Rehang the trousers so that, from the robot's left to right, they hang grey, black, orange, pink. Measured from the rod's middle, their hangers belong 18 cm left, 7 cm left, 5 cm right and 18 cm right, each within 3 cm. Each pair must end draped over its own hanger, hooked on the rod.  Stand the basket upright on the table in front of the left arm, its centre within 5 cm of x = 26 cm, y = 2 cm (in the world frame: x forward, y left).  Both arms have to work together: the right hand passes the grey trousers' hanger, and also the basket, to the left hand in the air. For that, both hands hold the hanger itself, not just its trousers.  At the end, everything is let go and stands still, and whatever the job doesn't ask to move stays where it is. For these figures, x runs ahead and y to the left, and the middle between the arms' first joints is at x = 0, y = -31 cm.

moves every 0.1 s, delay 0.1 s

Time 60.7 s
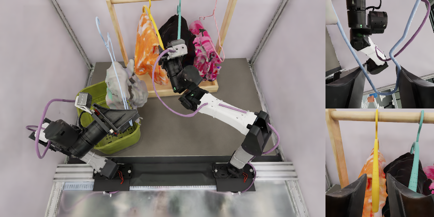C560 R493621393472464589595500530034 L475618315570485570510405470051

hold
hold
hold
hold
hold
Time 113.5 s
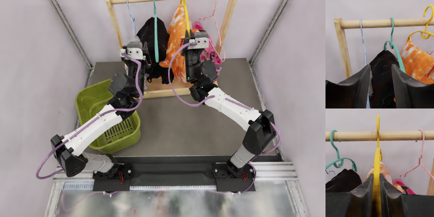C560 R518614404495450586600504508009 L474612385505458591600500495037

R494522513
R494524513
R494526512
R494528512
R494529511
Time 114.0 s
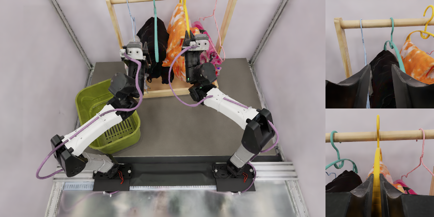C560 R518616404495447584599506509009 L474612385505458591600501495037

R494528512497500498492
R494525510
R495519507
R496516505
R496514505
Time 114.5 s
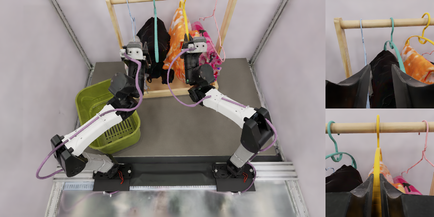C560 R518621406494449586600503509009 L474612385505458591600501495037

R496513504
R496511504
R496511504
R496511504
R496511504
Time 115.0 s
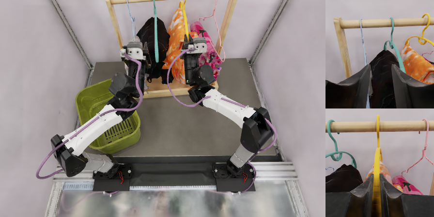C560 R517622407494449586600504509009 L474612385505459591600501495037

R497508503
R499503501
hold
hold
hold
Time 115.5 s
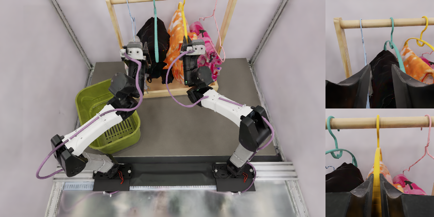C560 R517624407494449586599504509009 L474612385505459591600501495037

hold
hold
hold
hold
hold
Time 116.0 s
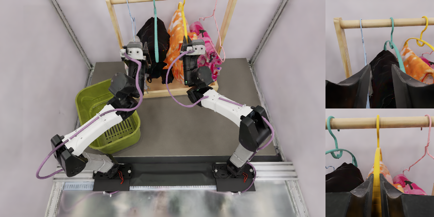C560 R517624407494449586599504509009 L474612385505459591600501495037

hold
hold
hold
hold
hold
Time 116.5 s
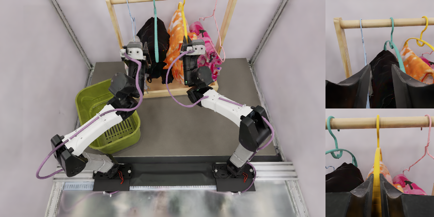C560 R517624407494449586599504509009 L474612385505459591600501495037

hold
hold
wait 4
R500501501500500500530
R500501501500500500530
R500501501500500500526
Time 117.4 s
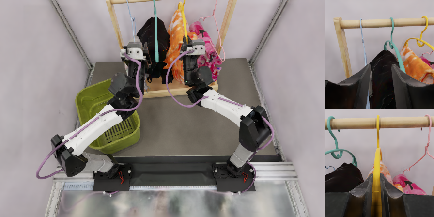C560 R516623407494447585599505510036 L474612385505459591600501495037

R500504502
R501506503497501499500
R501506503497502499500
R501506503497501499500
R501506500494502499500
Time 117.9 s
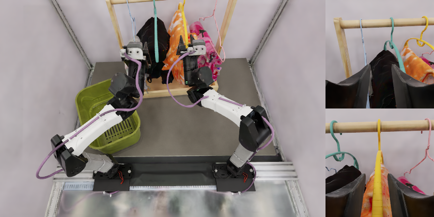C560 R516622407493446584599505511038 L474612385505459591600501495037

R501506498492502498500
R501505489486503497500
R502500480481504497500
R504491462480504498500
R504484449481504499500
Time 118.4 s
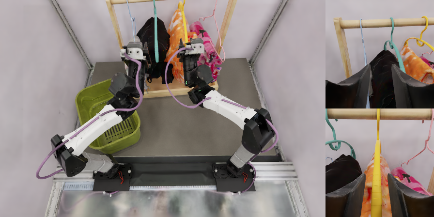C560 R516626404493461592600501508038 L474612385505459591600501495037

R507480442486504500500
R509479441490504500500
R509486455493504499500
R508492468495504498500
R506499485496505497500
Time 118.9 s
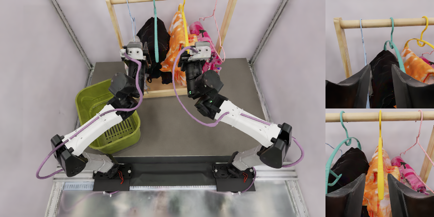C560 R517617383493470595600505508038 L474612385505459591600501495037

R503502494496504496500
R502503498497503496500
R500501497498502497500
R499498497
R499497497
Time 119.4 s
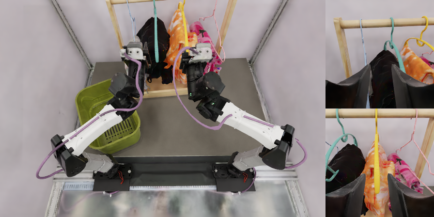C560 R519618382496473596600502505038 L474612385505459591600501495037

R499497497
R500496499
R500497500
R500498500
hold
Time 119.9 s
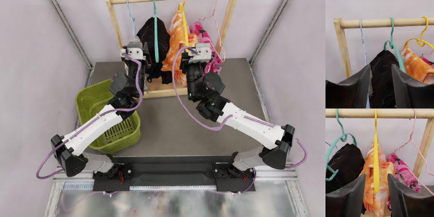C560 R519617381497473596600501504038 L474612385505459591600501495037

hold
hold
hold
hold
hold
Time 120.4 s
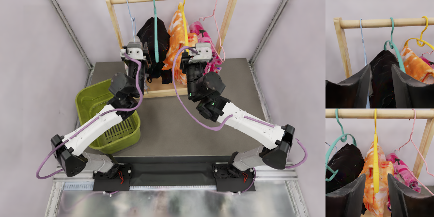C560 R519617381497473596600501504038 L474612385505459591600501495037

hold
hold
hold
hold
hold
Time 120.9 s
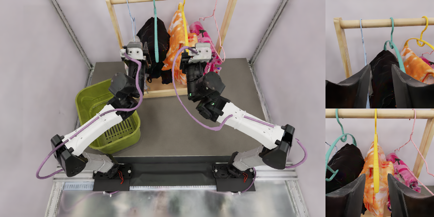C560 R519617381497473596600501504038 L474612385505459591600501495037

hold
hold
hold
hold
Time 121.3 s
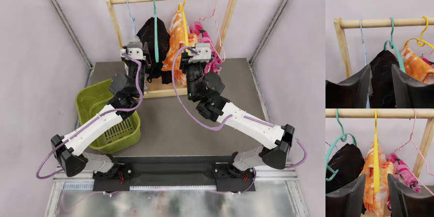C560 R519617381497473596600501504038 L474612385505459591600501495037

hold
hold
hold
hold
hold
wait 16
done
